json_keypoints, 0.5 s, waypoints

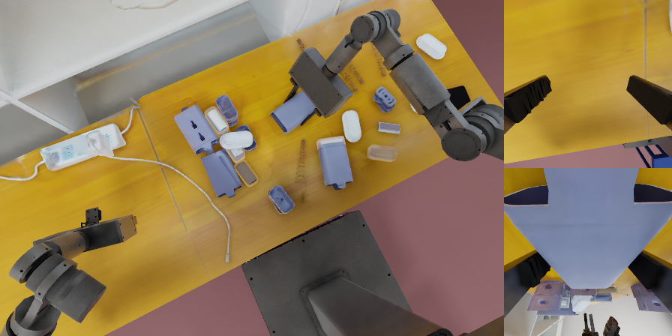R 563 -92 21, -9 44 -89, -98 -20 0, 76. L 451 475 104, 20 -4 -98, -17 -98 0, 94. Camera 303 173 868, 18 -9 -98, -41 -91 1
{"right": {"points": [574.3, -145.4, 127.7, 610.3, -82.7, 20.6, 516.4, -101.6, 20.9]}, "left": {"points": [427.1, 479.3, 221.3, 440.7, 418.5, 103.9, 460.5, 531.1, 103.5]}}

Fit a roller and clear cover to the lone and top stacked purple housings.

{"right": {"points": [550.5, -160.4, 185.7, 578.7, -110.3, 76.9, 525.9, -124.2, 70.7]}, "left": {"points": [427.2, 479.3, 221.4, 441.0, 418.9, 104.1, 460.5, 530.7, 103.6]}}
